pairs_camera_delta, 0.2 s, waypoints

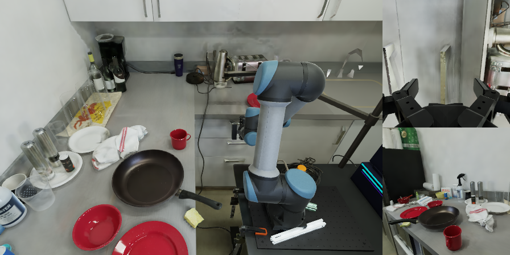R 315 -12 1368, 0 -25 97, -1 -97 -25, 85. Camera 801, 0 -78 -62

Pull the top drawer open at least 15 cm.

position x=+6 y=+10 z=+5 rotation rx=-1.2 ry=+0.6 rz=+1.8
